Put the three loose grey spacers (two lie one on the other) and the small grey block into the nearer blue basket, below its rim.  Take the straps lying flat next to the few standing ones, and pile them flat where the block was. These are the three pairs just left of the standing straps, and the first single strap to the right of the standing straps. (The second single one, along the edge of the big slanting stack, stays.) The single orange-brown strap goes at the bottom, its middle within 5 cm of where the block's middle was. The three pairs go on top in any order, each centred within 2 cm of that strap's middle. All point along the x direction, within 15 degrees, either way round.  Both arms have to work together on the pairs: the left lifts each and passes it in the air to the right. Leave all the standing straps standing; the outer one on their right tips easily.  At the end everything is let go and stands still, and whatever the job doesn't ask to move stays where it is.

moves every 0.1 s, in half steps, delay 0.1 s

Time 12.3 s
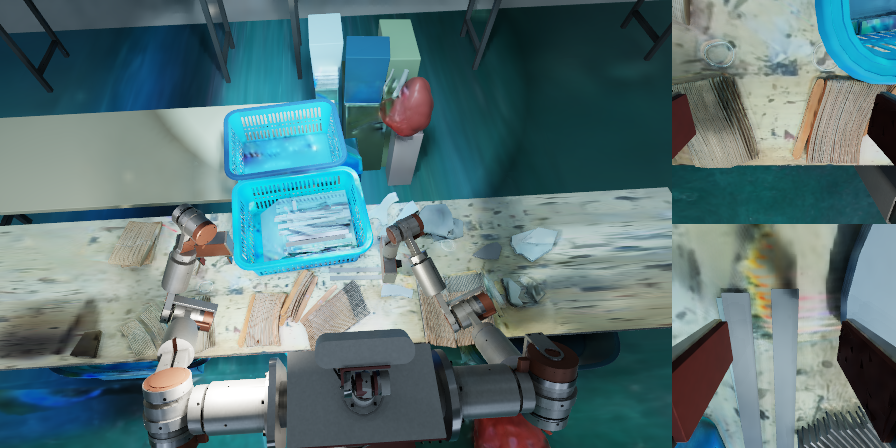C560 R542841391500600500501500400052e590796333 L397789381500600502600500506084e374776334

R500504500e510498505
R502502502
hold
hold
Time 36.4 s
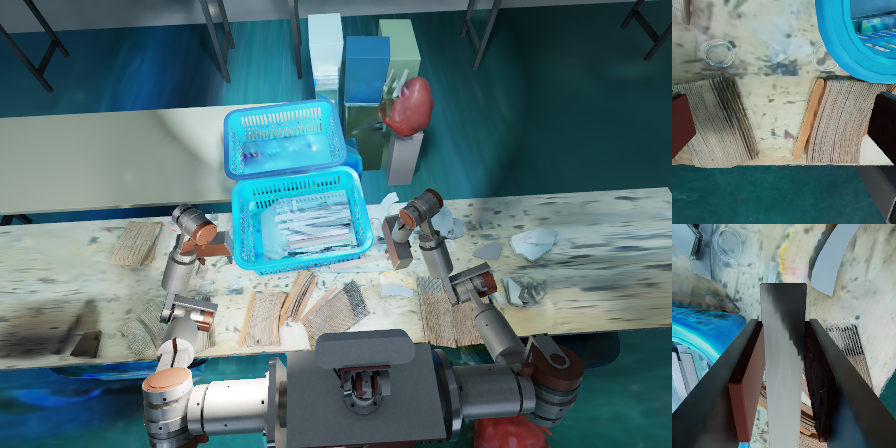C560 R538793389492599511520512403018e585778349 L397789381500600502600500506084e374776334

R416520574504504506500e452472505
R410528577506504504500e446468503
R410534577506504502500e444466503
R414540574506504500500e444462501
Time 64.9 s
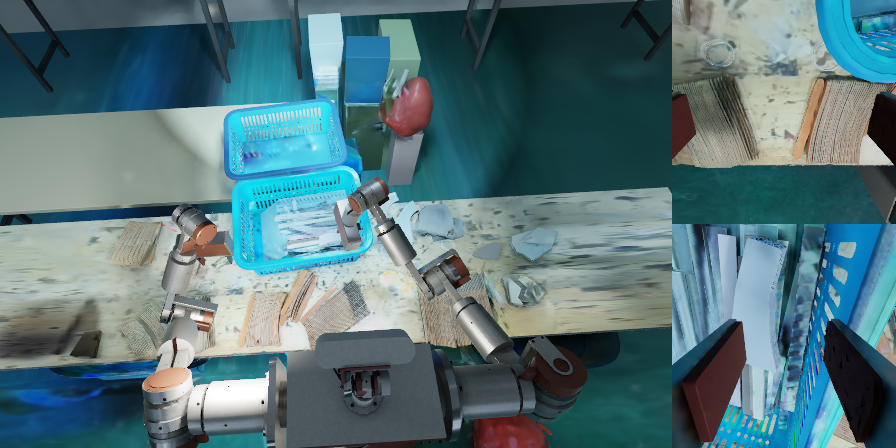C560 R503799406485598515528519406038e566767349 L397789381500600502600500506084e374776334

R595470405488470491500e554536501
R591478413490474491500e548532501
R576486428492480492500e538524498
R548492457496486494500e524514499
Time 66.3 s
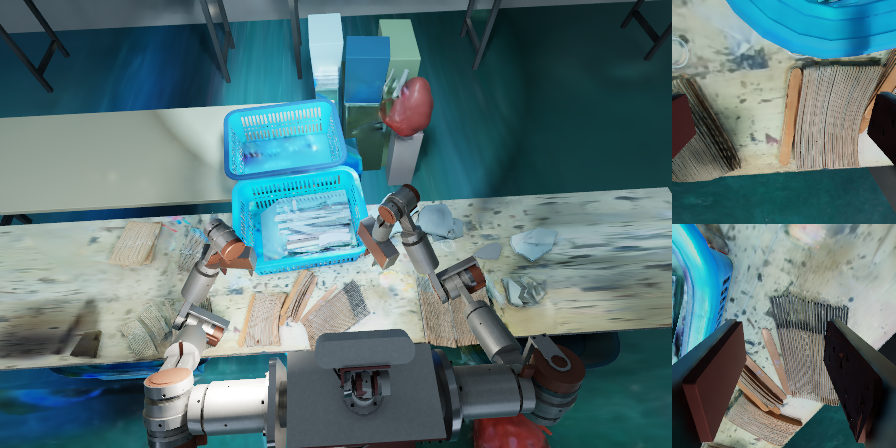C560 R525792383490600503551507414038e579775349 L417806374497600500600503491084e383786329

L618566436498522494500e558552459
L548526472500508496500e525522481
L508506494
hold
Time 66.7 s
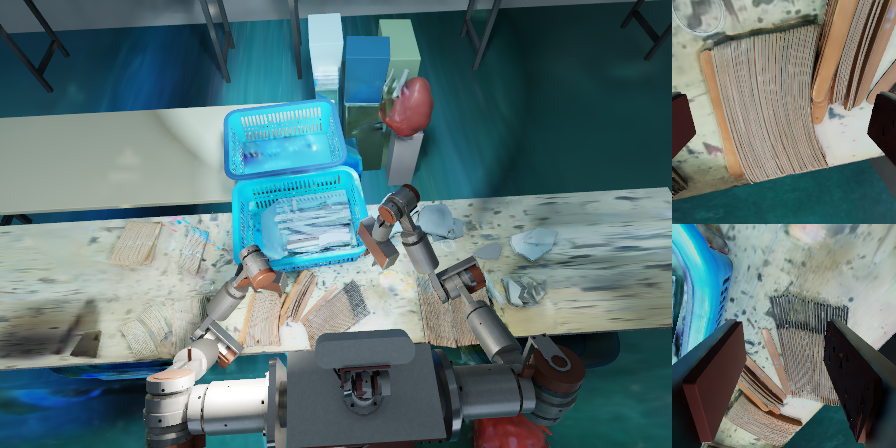C560 R525792383490600503551507414038e579775349 L436818364500600500597500478084e394797322

hold
hold
L518512505502504498500e512506497
L563540517506510494500e541520484
L611566530514516493500e572532470
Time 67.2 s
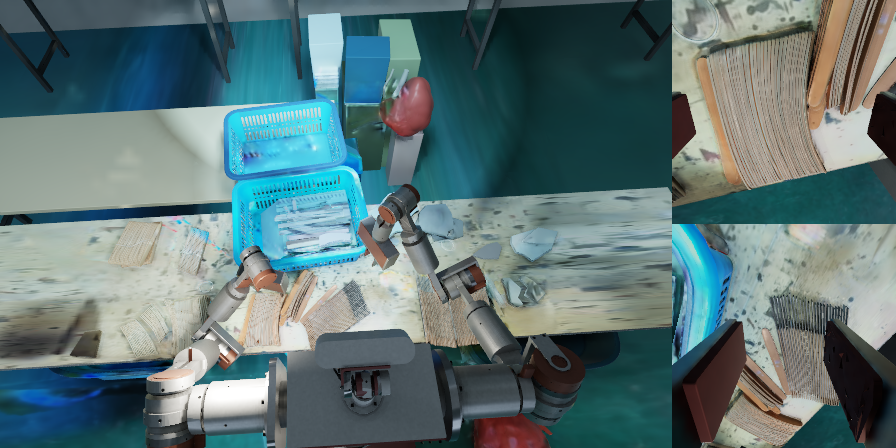C560 R525792383490600503551507414038e579775349 L442821366502600503597499474084e399799320

L632574535520520493500e586536459
L623562529520520495500e580530460
L583538516514514499500e556518471
L534514506506506498500e523508487
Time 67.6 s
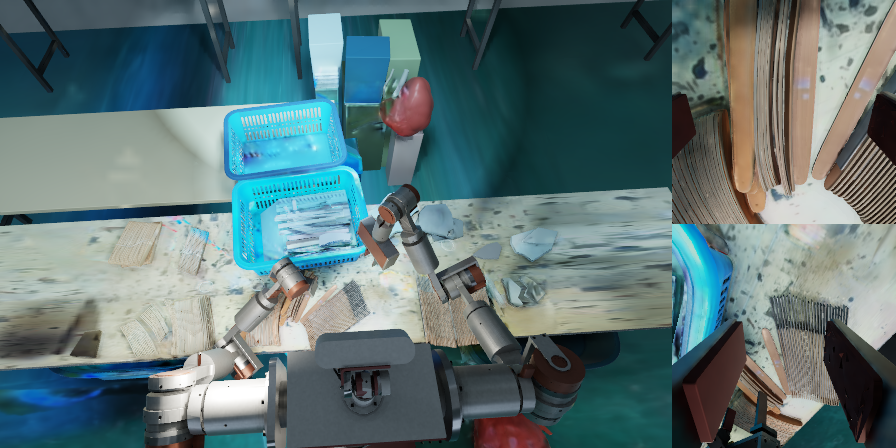C560 R525792383490600503551507414038e579775349 L466834372507598516592500461084e411804314

L506504500
hold
hold
hold
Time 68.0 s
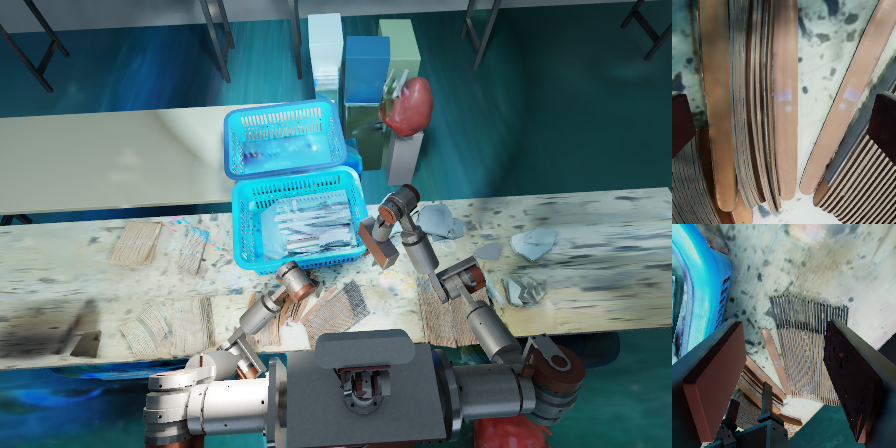C560 R525792383490600503551507414038e579775349 L467835372507598516592500460084e413805312

hold
L502504500500500500481
L502510498500500500481
L502510498500500500492
L502510498
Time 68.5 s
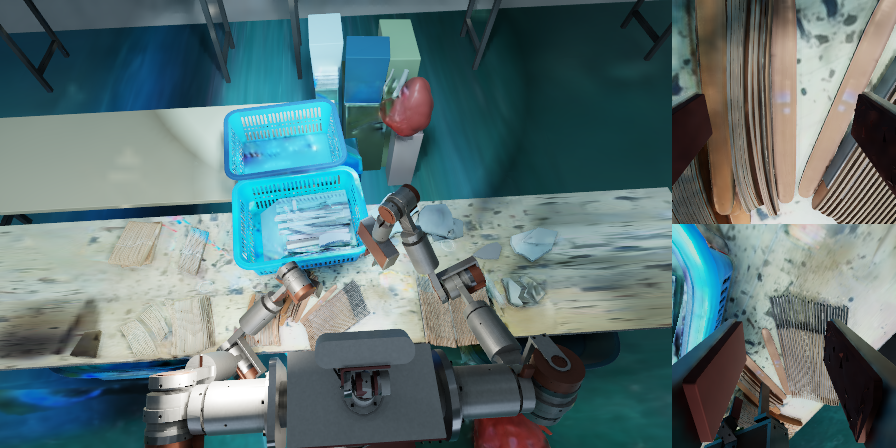C560 R525792383490600503551507414038e579775349 L467835372508598517592499460068e413805312

L502508500
L502508500e492498506
L502506498e492498506
L500506498
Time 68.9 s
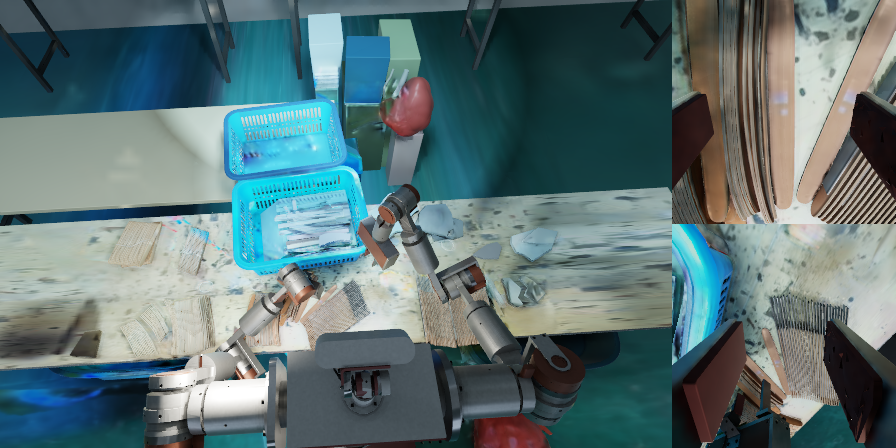C560 R525792383490600503551507414038e579775349 L468837372508598516592499460067e412805311

L500504500500500500480
L500504500500500502480
L502504500500500502491
L502504500
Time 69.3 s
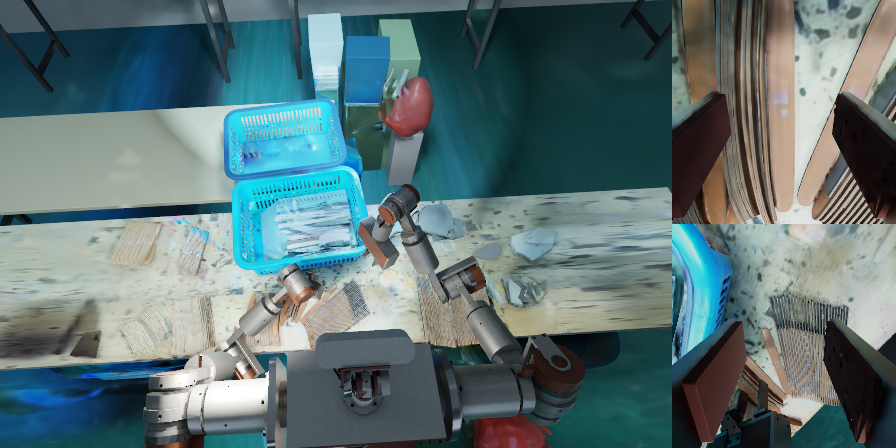C560 R525792383490600503551507414038e579775349 L468838372507598516592500460048e412805311

L502506500
L502506500
L502504500
L500504500
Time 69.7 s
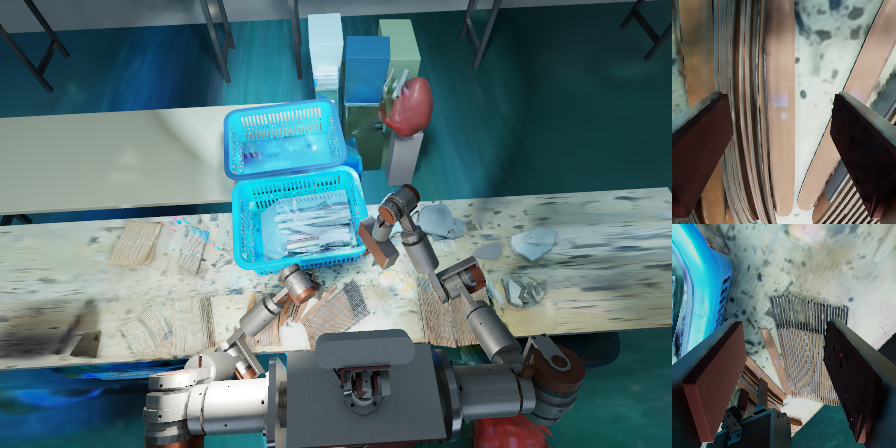C560 R525792383490600503551507414038e579775349 L468839372507598517592500460047e412805311

L500504500
L502504500
L502504500
L502504500
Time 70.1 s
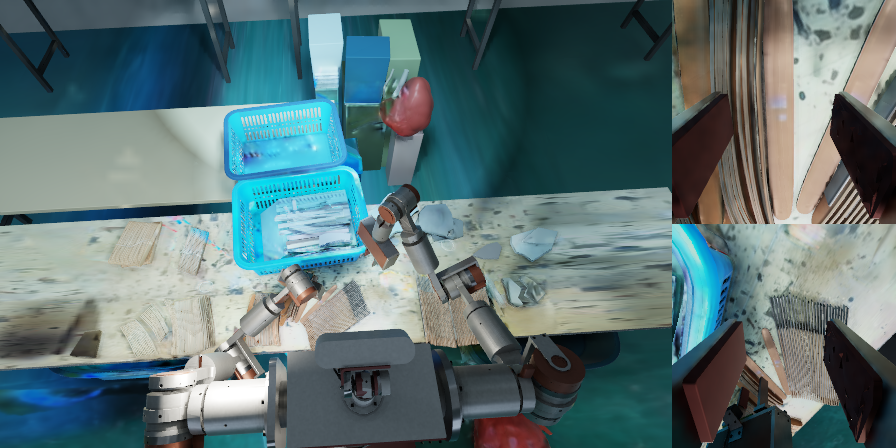C560 R525792383490600503551507414038e579775349 L468840372507598517592500460047e412805311

hold
hold
hold
hold
L500504500500498500460
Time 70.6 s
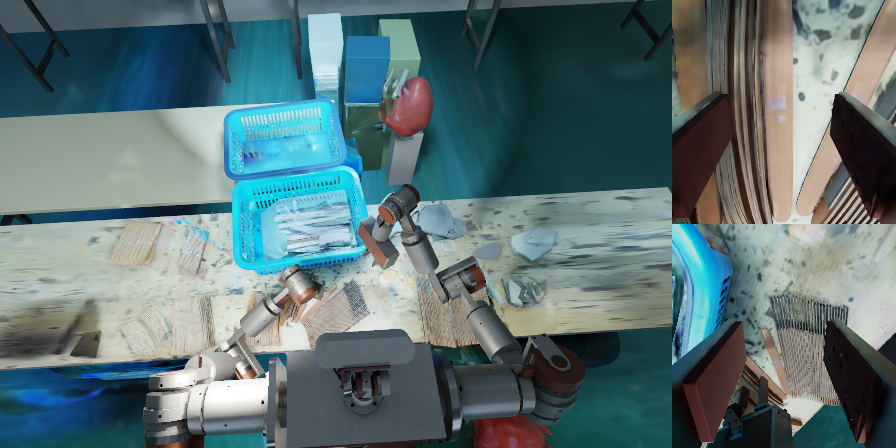C560 R525792383490600503551507414038e579775349 L468840372507598517592500460047e412806311

L500508500500498500460
L502508500500500500473
L502508500500500500492
L502510500
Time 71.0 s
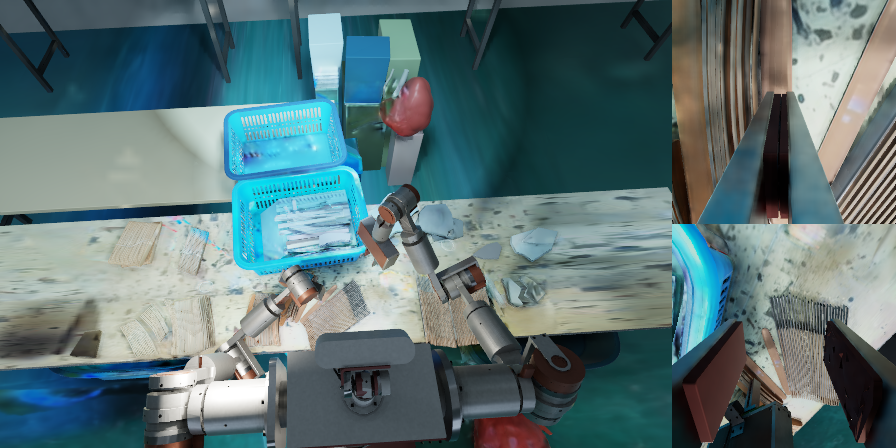C560 R525792383490600503551507414038e579775349 L469842372507598517592500461000e412806310

L502510500500498500500
L504508500
L504508500
L502516500
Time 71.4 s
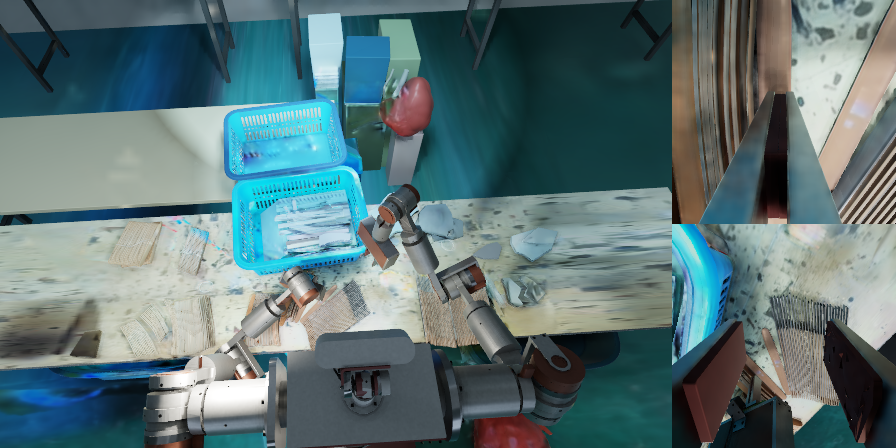C560 R525792383490600503551507414038e579775349 L469843372507598517592500462000e412806310

L498522500
L498526500
L500526500
L500520500
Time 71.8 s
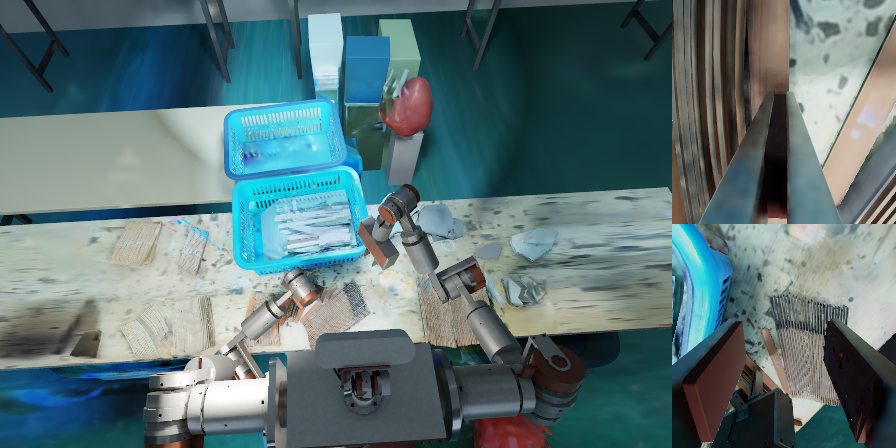C560 R525792383490600503551507414038e579775349 L470849373507598517593500462000e411807308

L500514500
L506506496
L514500493
L518498493500506500500
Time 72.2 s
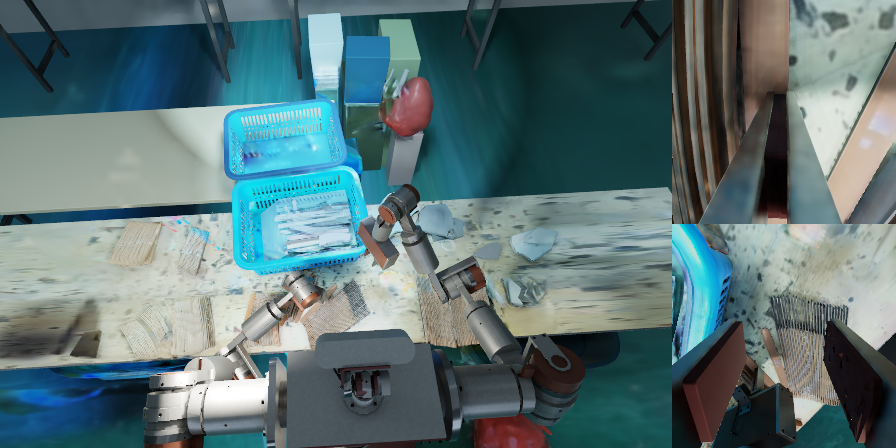C560 R525792383490600503551507414038e579775349 L470850372507598517592500462000e411808307

L520498497500510498500
L510498501500506500500
L510498497500506500500
L514500495500510500500
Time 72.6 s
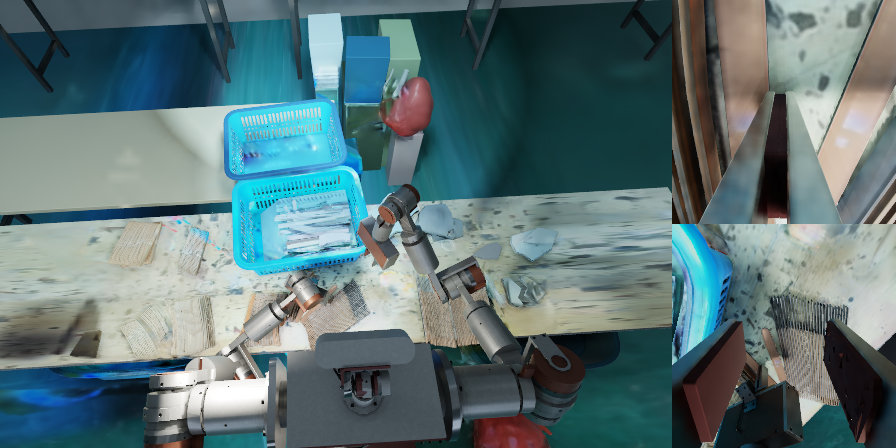C560 R525792383490600503551507414038e579775349 L473850371508598516590500457000e412807308

L508500496500508500500
L502490498
L500482500e512500499
L492480502500500500515e508500500
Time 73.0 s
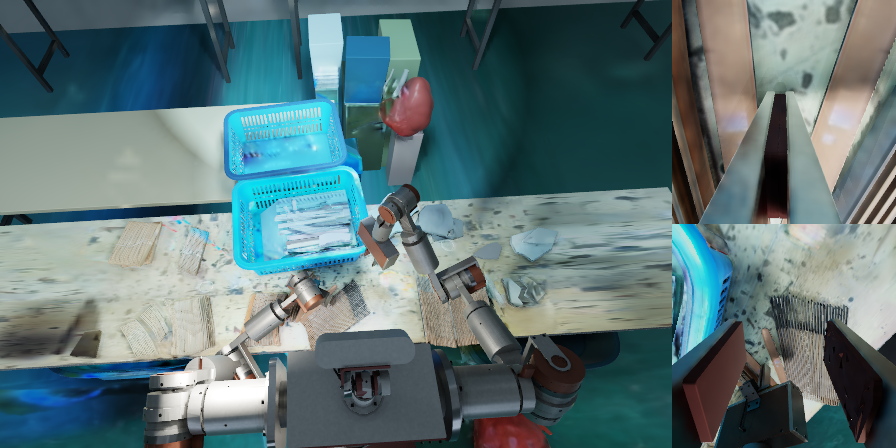C560 R525792383490600503551507414038e579775349 L475849370508598516588500453000e413807308

L488482503500500500515
L488482505500500500522
L490482505500500500515
L496490502500500500505
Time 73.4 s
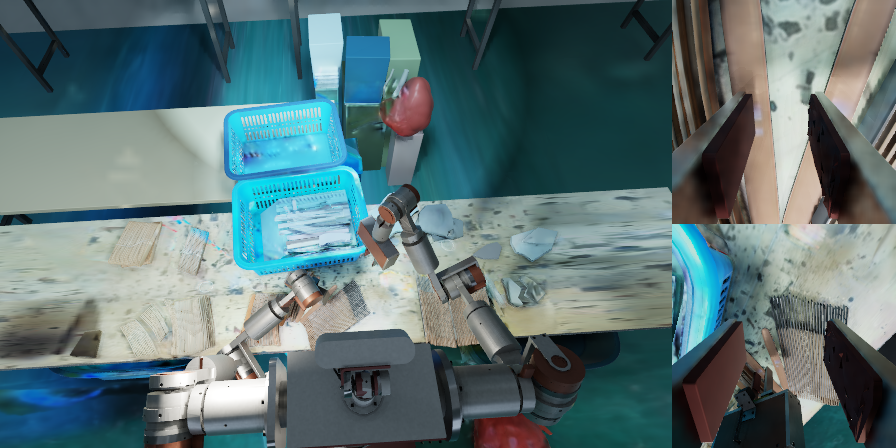C560 R525792383490600503551507414038e579775349 L473845371508598516589500454030e413807309

hold
hold
hold
L496498502500494500470
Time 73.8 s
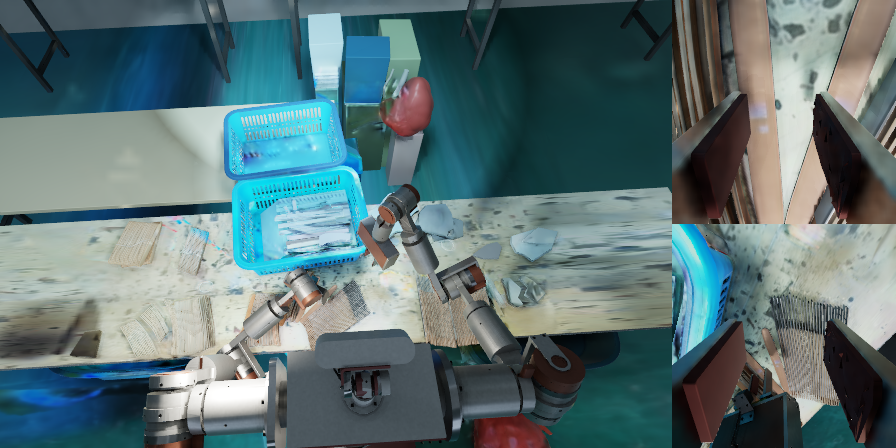C560 R525792383490600503551507414038e579775349 L473845371508598516589500454030e413807309

L490496503500488500470
L490510503500492500489
L492522502
L496516502
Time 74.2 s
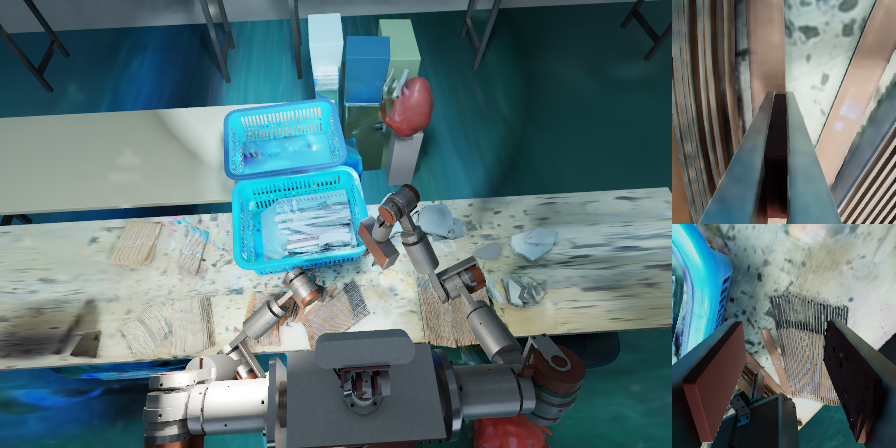C560 R525792383490600503551507414038e579775349 L471846372508598517591500458000e413807308

L498518500
L500524500
L500522498
L500516498
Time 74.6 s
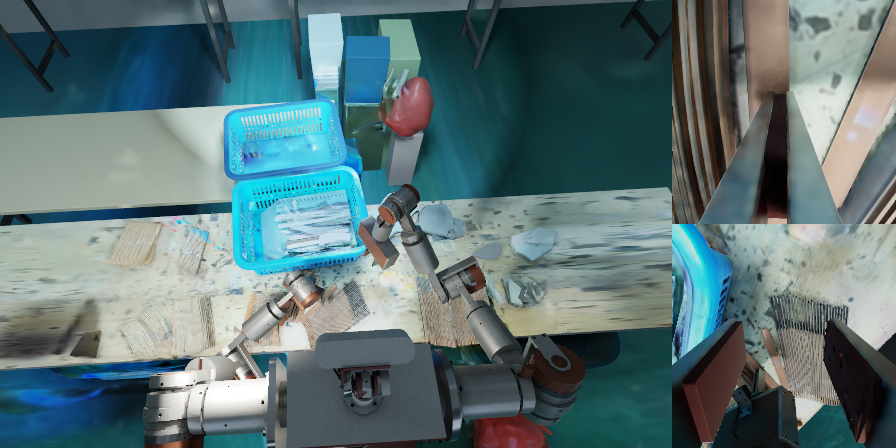C560 R525792383490600503551507414038e579775349 L471849372508598517591500459000e412808307

L506508496
L514500495
L516498495
L514498497498504500500
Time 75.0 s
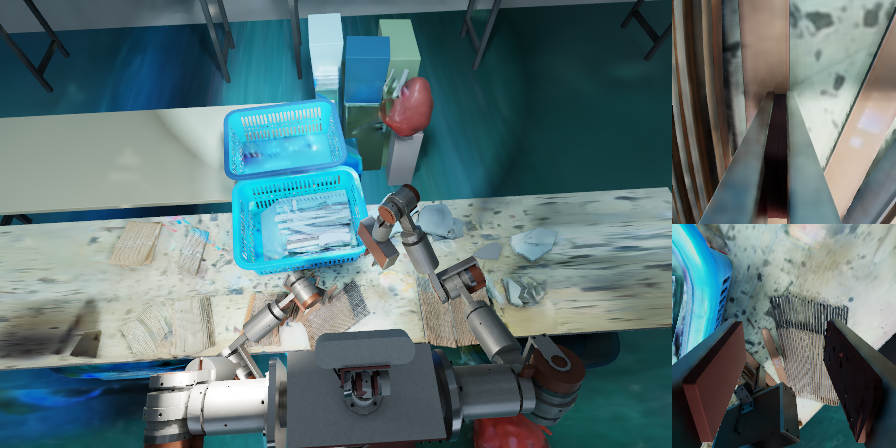C560 R525792383490600503551507414038e579775349 L472850372507598517591501459000e413808307

L514498497498508500500
L514498497500510500500
L506490496500506500500
L500482498
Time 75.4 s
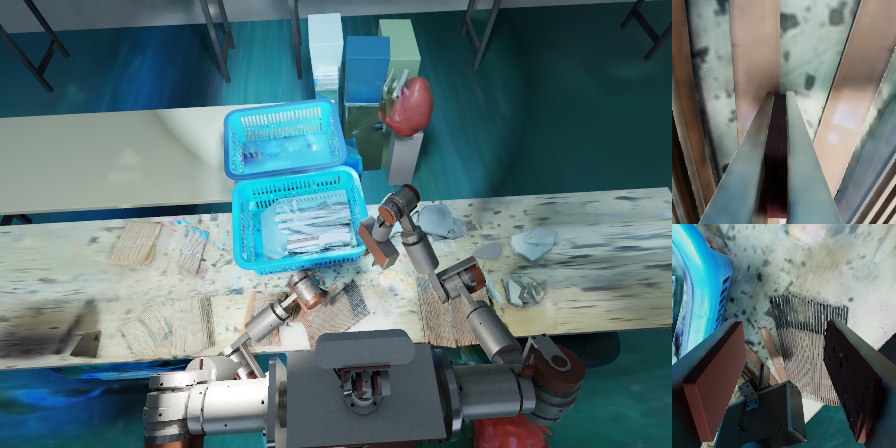C560 R525792383490600503551507414038e579775349 L474850370508599515589500454000e414807308

L494482502500500500515
L488482505500500500515
L488482505500500500522
L492482506500500500515
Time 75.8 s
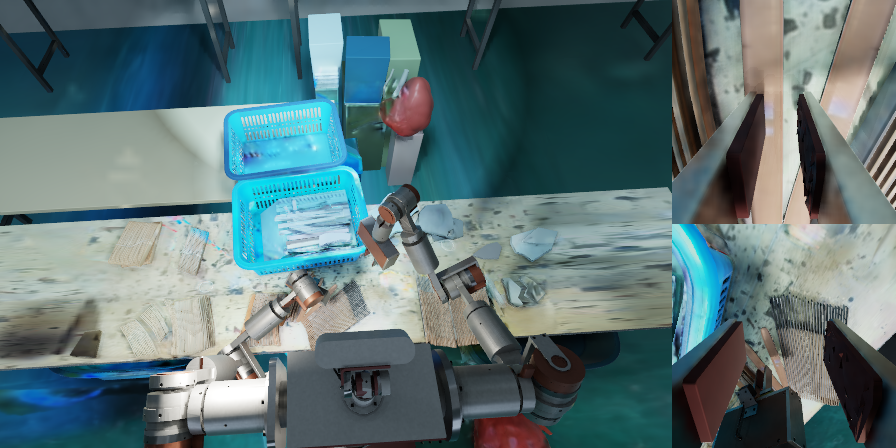C560 R525792383490600503551507414038e579775349 L473846371508599515589500454025e414807309

L496490502500500500505
hold
hold
hold
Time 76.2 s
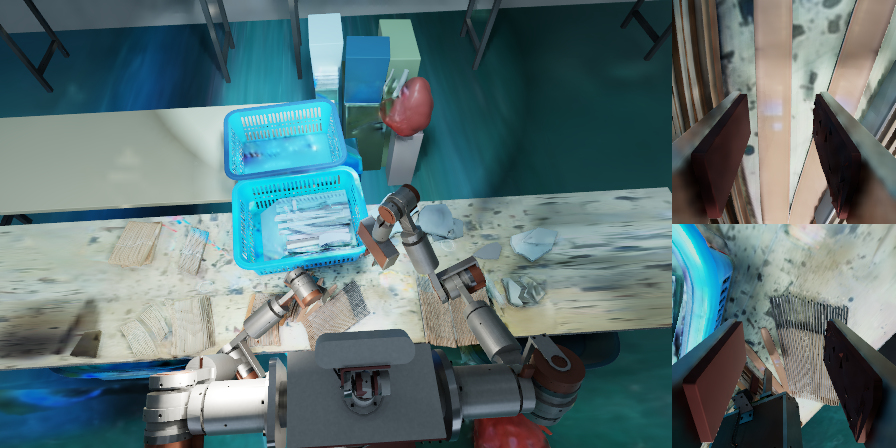C560 R525792383490600503551507414038e579775349 L473845371508598515589500454030e414806310

L504502506
L507504512
L501512510
L496522504500502500500
L496524502
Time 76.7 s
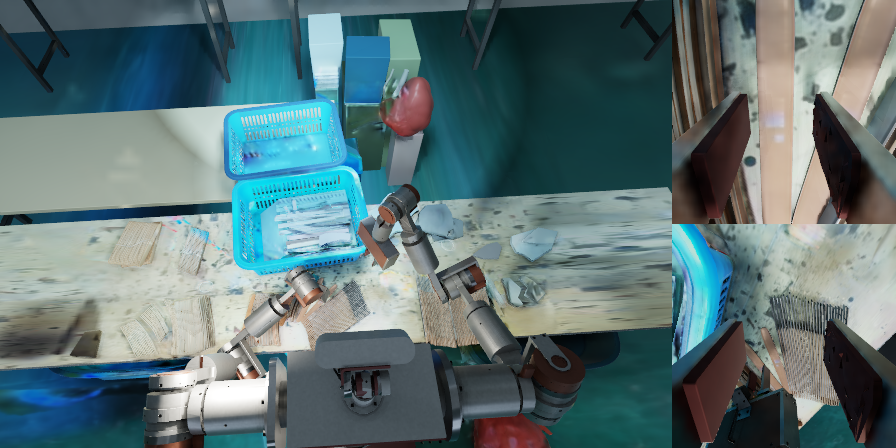C560 R525792383490600503551507414038e579775349 L473846373508598516588500453030e414806310

L498524502
L500520500
L500516498
L500508500
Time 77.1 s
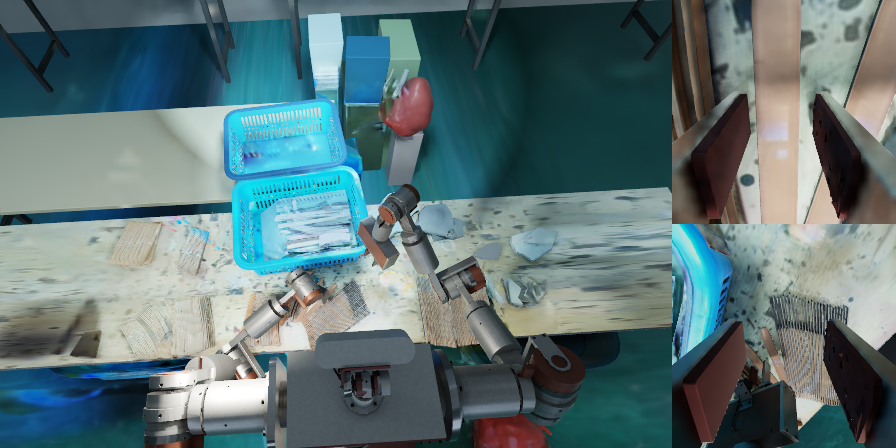C560 R525792383490600503551507414038e579775349 L473851373509598515588500453030e412807309

hold
L500500500500500500495
L500500500500500500495
L500500500500500500490
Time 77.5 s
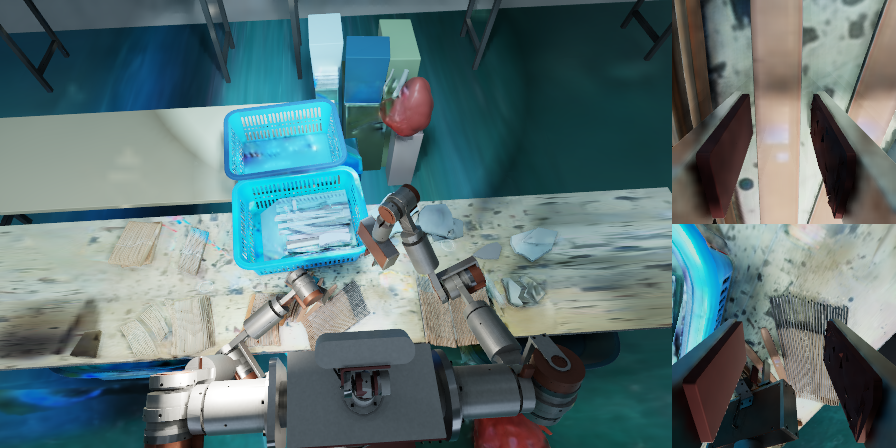C560 R525792383490600503551507414038e579775349 L473851373509598515588500453026e412807309

L500500500500500500490
L500500500500500500490
L500500500500500500491
L500500500502500500492
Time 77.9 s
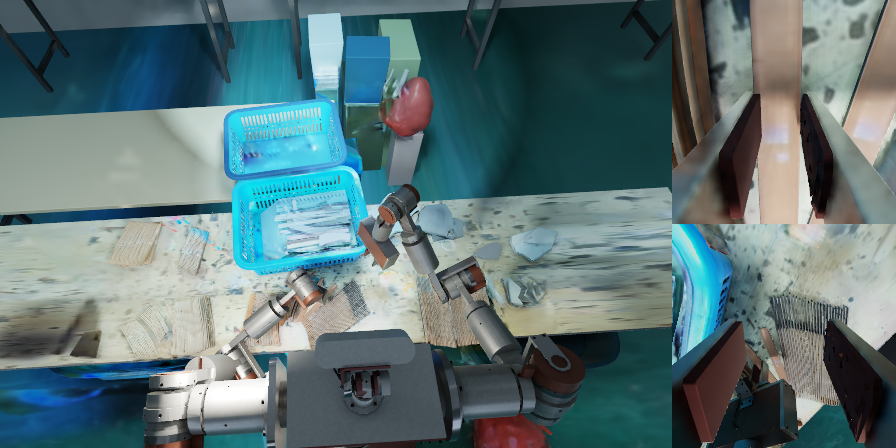C560 R525792383490600503551507414038e579775349 L473851373508598515588500453018e412807309

L500500500502500500495
L500500500500500500495
L504488498500500500505
L506476498
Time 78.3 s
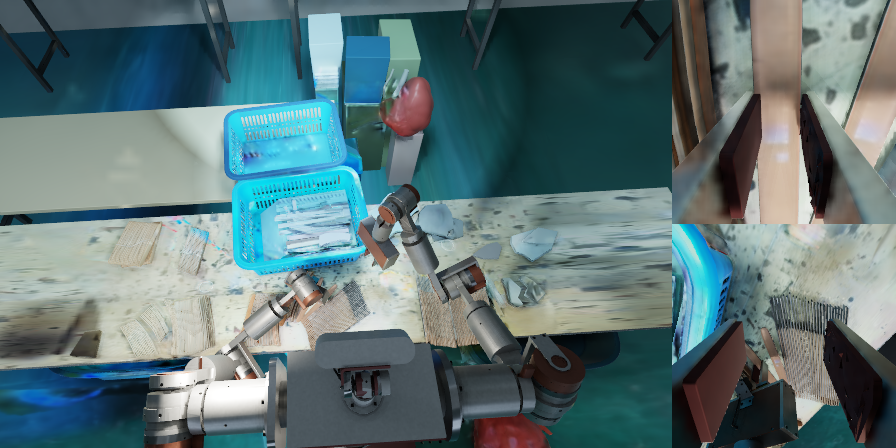C560 R525792383490600503551507414038e579775349 L472851373508598516588500453018e412807309

L506478498
L504476498
L502474496
L502472496
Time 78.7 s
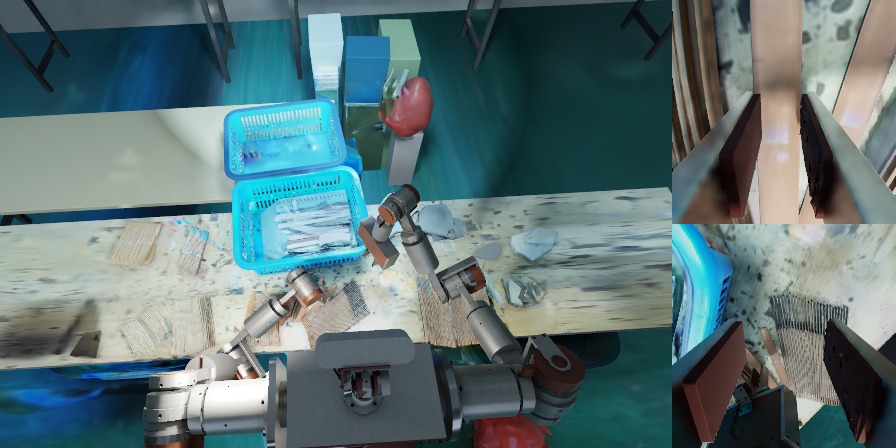C560 R525792383490600503551507414038e579775349 L473846372508598515588500453018e414806310

L502472496
L500484498
L500496500
hold
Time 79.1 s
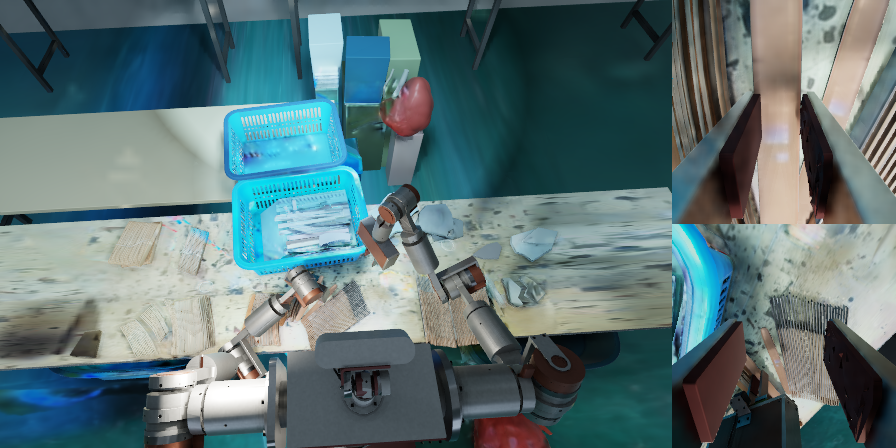C560 R525792383490600503551507414038e579775349 L473843372508598516588500453018e416805311

hold
L541500478498508500500e522500499
L624500433498528500500e570498496
L678490399500542500500e603492489
L645484416502536498500e587490491
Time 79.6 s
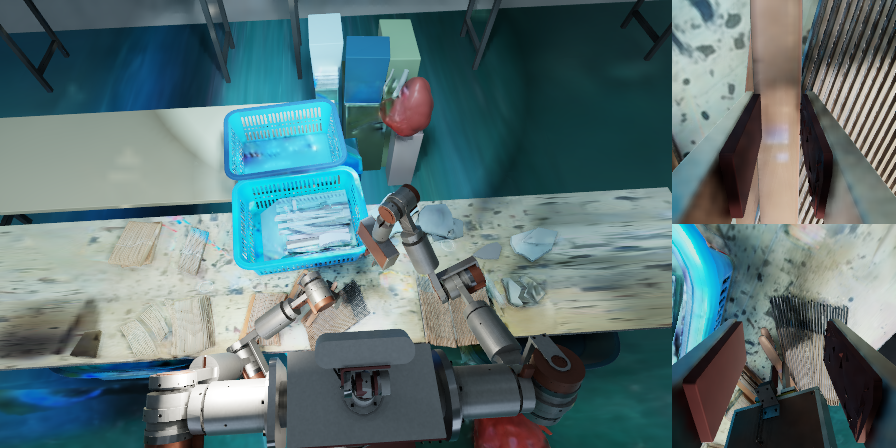C560 R525792383490600503551507414038e579775349 L490842363510598514581500442018e422805311

L564490463502516498500e538494494
L512498493
hold
hold
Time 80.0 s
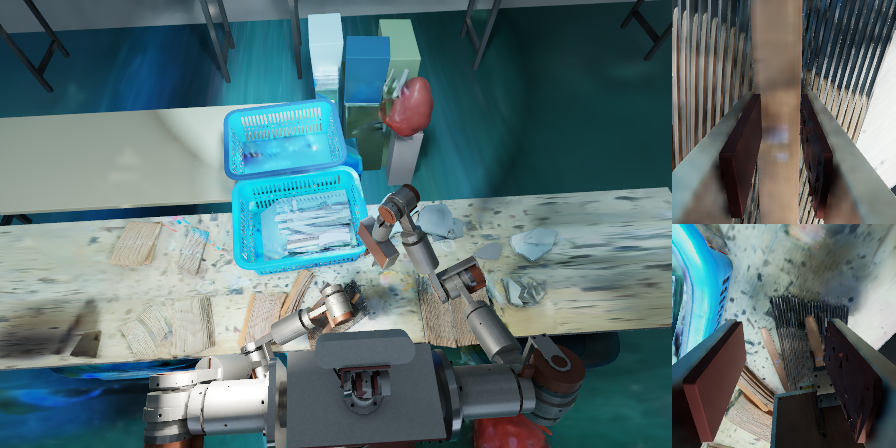C560 R525792383490600503551507414038e579779346 L504840355513598514574500433018e432804310

hold
R483554487496488502500e501528480
R443670443484464505500e508584432
R420752390476450509500e510618392
R438710387477462509500e509594402
R475594441488486505500e505542452
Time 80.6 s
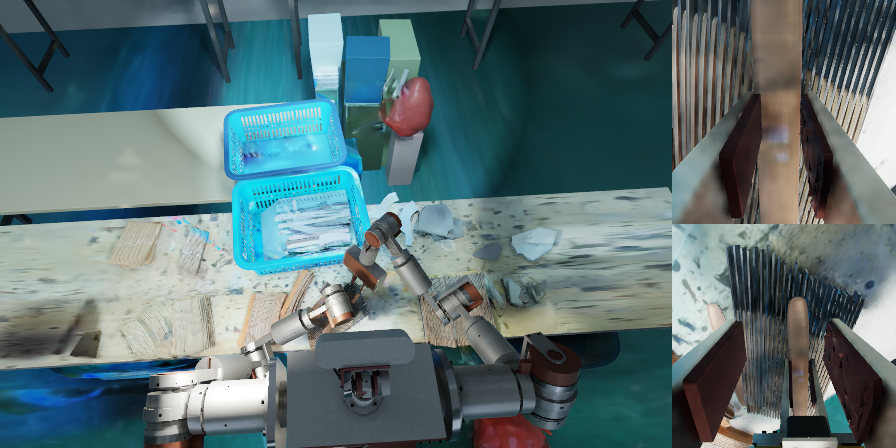C560 R514828369487598488572501430038e580790336 L504840355512598514574500433018e432804310

R495518488
hold
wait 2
R502512500
R502522500
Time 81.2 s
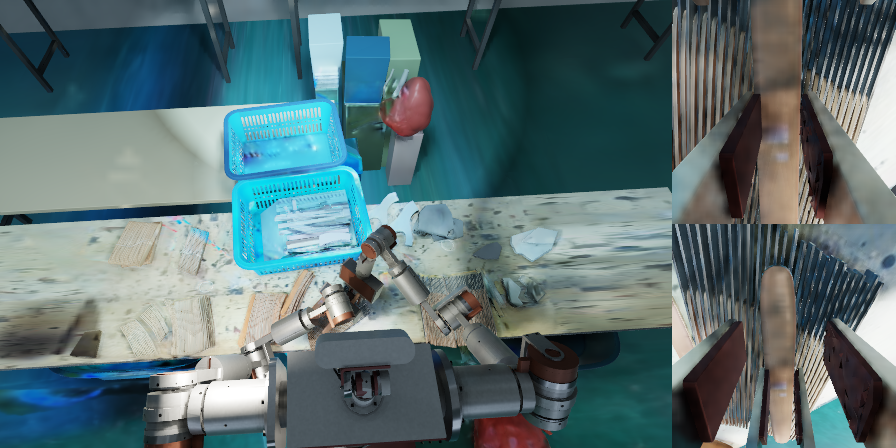C560 R512835364486598485574500433038e581795330 L504840355512598514574500433018e432804310

R502518500
R500518500
R498522500 Le513504487
R498520500e512500507 Le515504485
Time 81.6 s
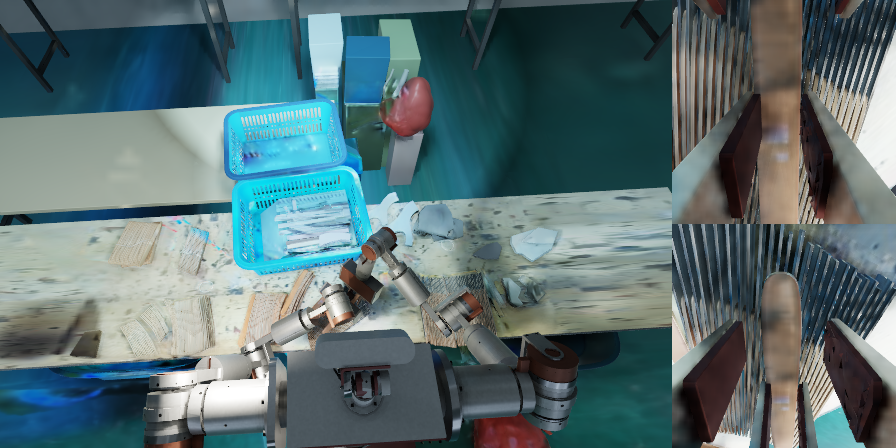C560 R512839364485598484574500433038e581796329 L504840355512598514574500433018e432804309

R500514500e514498509
R502508502502500500463
R500502500500500500463
R500500500500500500482
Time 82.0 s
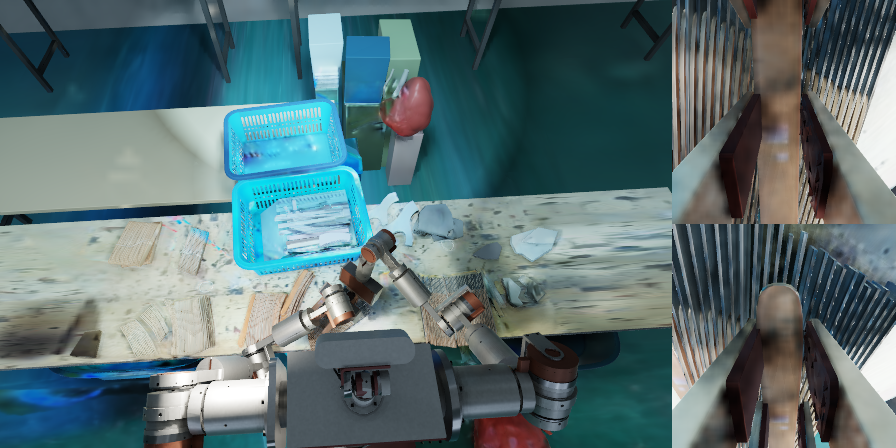C560 R512842364486598485575500433018e583796330 L504840355512598514574500433018e433805308

R500500500500500500484
R500500500500500500484
R500500500500500500484
L500500500500500500514
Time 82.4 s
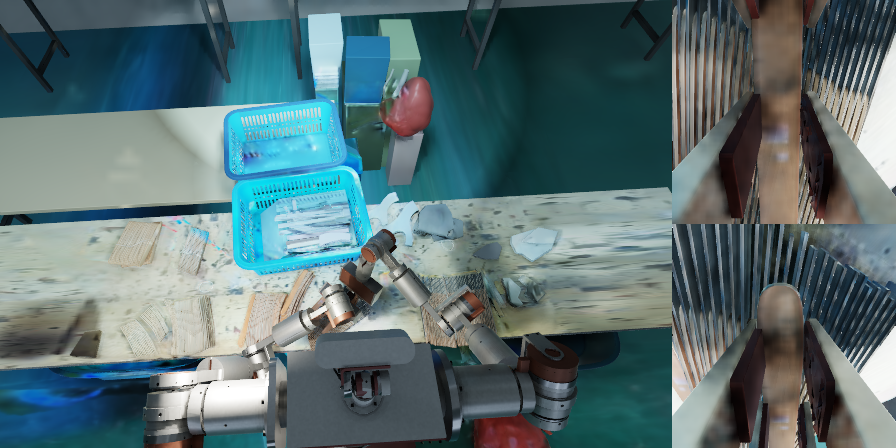C560 R512842364486598485574500433017e583796330 L504840355512598514574500433018e433805308

L500500500500500500513
L500500500500500500505
hold
hold
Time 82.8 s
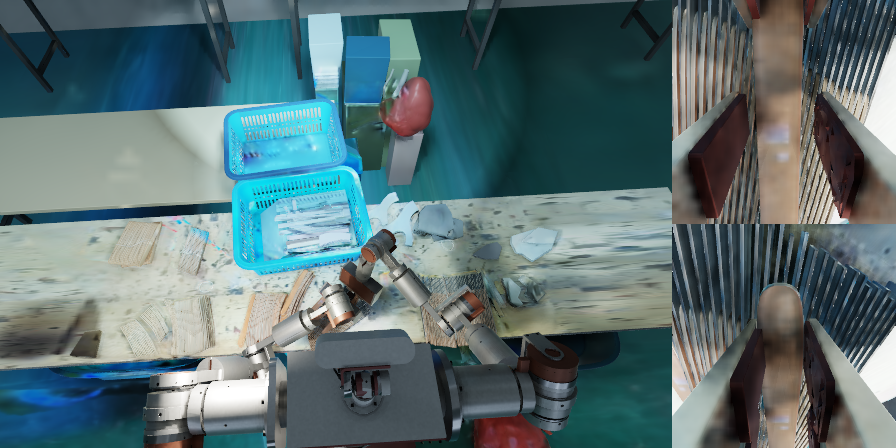C560 R512842364486598485574500433017e583796330 L504840355512598514574500433031e434805308

hold
R498492500 L502488500
R496484500 L504476502
R496484502 L506476502
R498486500 L502476500
R498484500 L500474500
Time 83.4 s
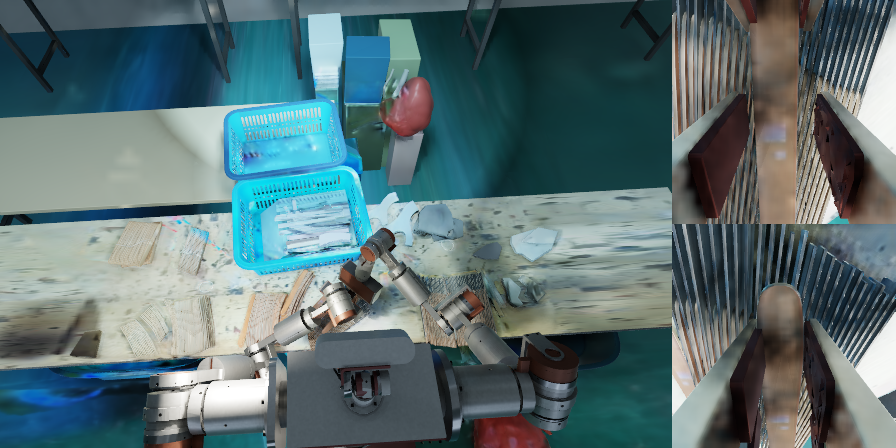C560 R512840364486598485575500433017e583795331 L504837355511598513574501433031e436804309

R498484500e505490516 L502472500
R500486500e507490516 L502470502
R502492500 L500482502
L500496500
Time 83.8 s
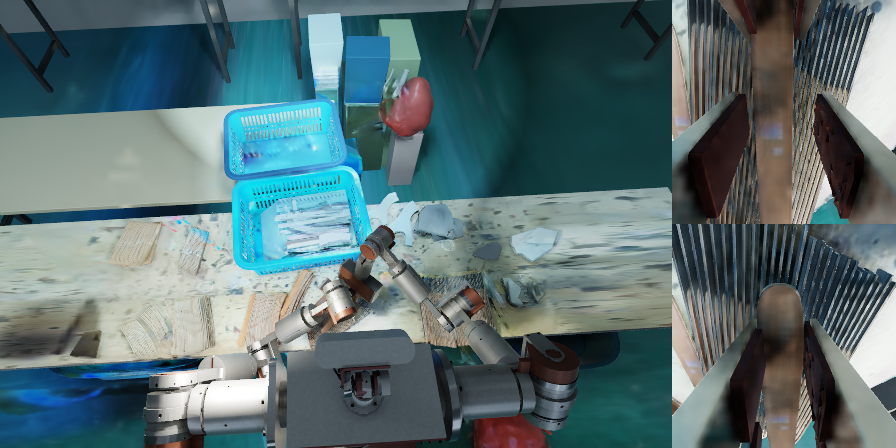C560 R511836364486598485575500433017e583794333 L504831355512598513574501433031e438802310

hold
hold
R504500502500498498490e500498502
R514504509500492498490e506498504
R529508516502484500490e516500507
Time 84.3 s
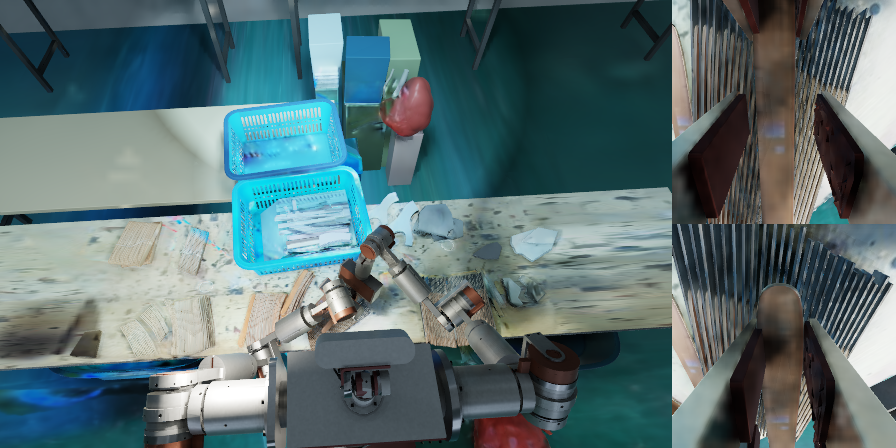C560 R512836364486598485575500434017e584794333 L504831355512598513574500433031e438802310

R543512522502478498490e526500509
R555514529502474498490e529498514
R562514533502470498490e535498514
R570516534500466498490e537496514
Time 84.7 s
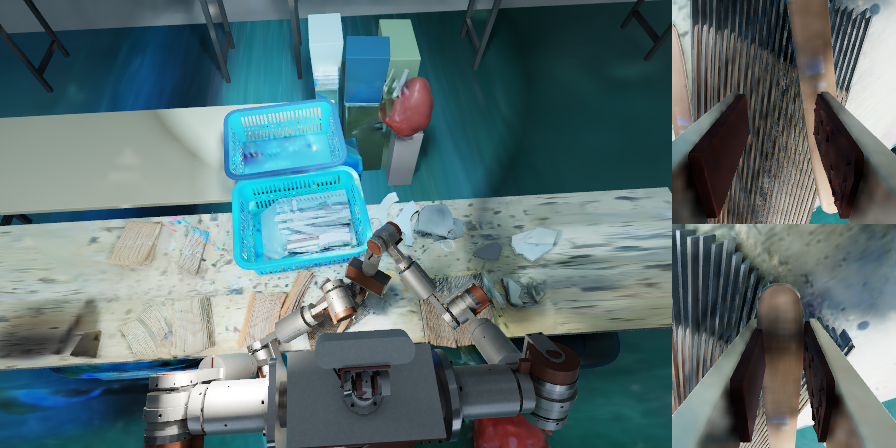C560 R523839370491598484588500453017e590793336 L504831355512598513574500433031e438802310

R574516534500464498490e539496516
R578514534500464498490e543496514
R578512532498464500490e541494514
R575508530498466500490e539494512
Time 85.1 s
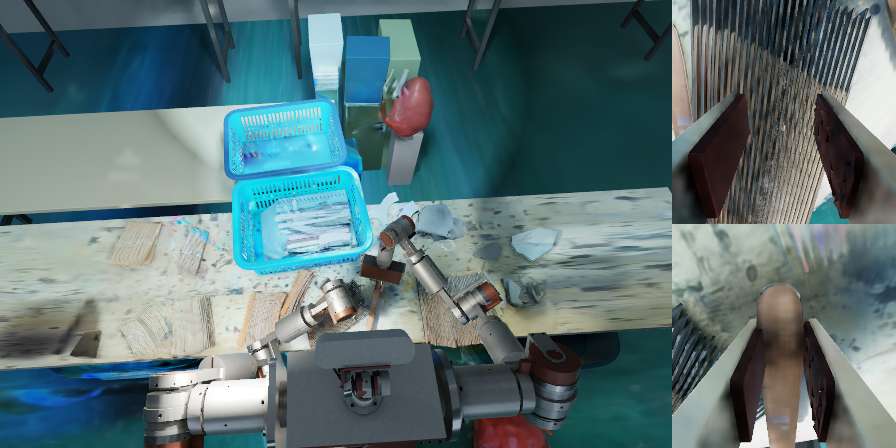C560 R539842377497598482598499480017e598793338 L504831355512598513574500433031e438802310

R569506526498470500490e538494510
R561506523498472500490e534494510
R551504519498478500490e528496507
R537502512498484500490e520496505
